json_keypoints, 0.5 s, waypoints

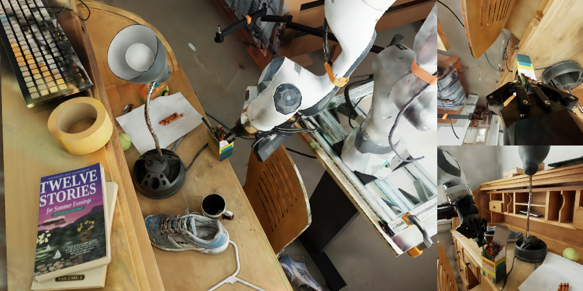R 377 -217 132, 12 -47 -88, 95 31 -4, 6. Camera 679 306 954, -24 -51 -83, -90 43 0
{"arm": {"points": [363.3, -161.0, 237.1, 364.8, -221.1, 132.4, 389.9, -212.8, 131.4]}}

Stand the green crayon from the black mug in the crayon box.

{"arm": {"points": [365.4, -165.0, 221.0, 369.6, -223.6, 115.9, 388.7, -217.5, 115.2]}}
